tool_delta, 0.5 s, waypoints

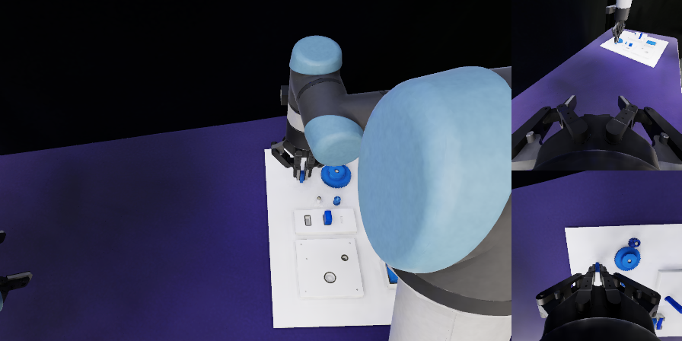R 92 756 556, 1 100 -1, 100 -1 1, 9. L -373 665 325, 57 64 51, 66 0 -75, 85. Camera 803, 0 81 59, 100 0 0

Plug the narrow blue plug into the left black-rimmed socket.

R478499497495494500491 L500500500500500500501
